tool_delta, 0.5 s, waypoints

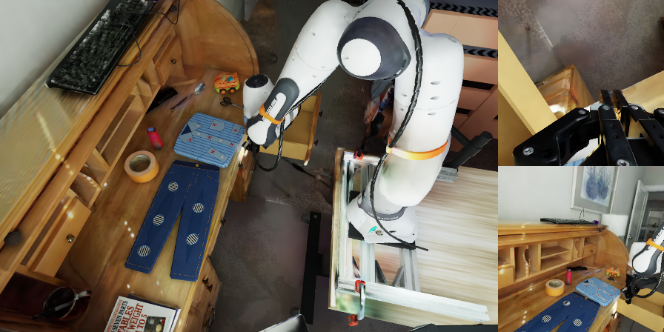R 28 930 662, 2 100 -1, -68 0 -74, 9. Camera 1109, 0 85 53, 100 0 0

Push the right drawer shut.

R544417506492493483495
